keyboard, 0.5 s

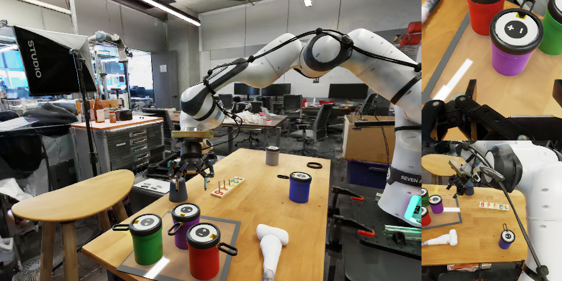R -65 311 627, 4 71 -71, -100 1 -5, 82. Camera 426, 0 23 97, 100 1 0

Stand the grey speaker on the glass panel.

> d34 r1 w41 e6
